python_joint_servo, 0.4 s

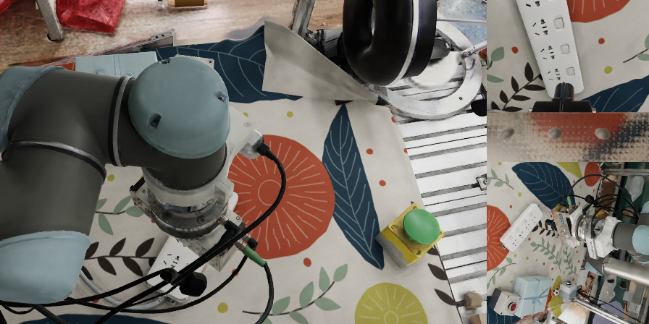R joints -18 -86 98 -103 -89 -57, 514 -50 135, 0 0 -100, 63 -78 0, 0. Camera 487 -263 818, 17 42 -89, 97 -22 8
arm.servo_j([-0.316, -1.502, 1.717, -1.801, -1.556, -0.992])
arm.gripper.move(0.000)

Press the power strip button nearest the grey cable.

arm.servo_j([-0.337, -1.457, 1.859, -1.987, -1.553, -1.240])
